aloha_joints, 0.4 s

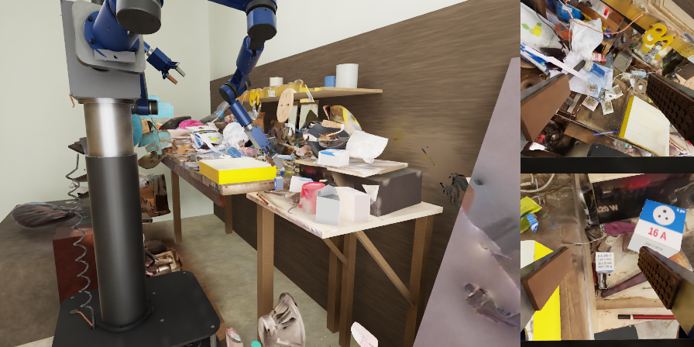R joints -7 78 -77 49 73 101, 516 -123 71, 58 -10 -81, -17 -99 0, 67. L joints -93 -65 -143 101 -130 144, 311 528 445, 77 1 -64, 32 -87 38, 75. Camera -75 -1147 261, 44 88 -18, 89 -45 0
[-1.628, -1.129, -2.499, 1.764, -2.265, 2.507, 0.99, -0.117, 1.362, -1.348, 0.858, 1.281, 1.764, 0.89]

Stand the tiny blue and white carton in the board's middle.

[-1.628, -1.129, -2.499, 1.764, -2.265, 2.507, 0.99, -0.134, 1.380, -1.327, 0.844, 1.278, 1.773, 0.79]
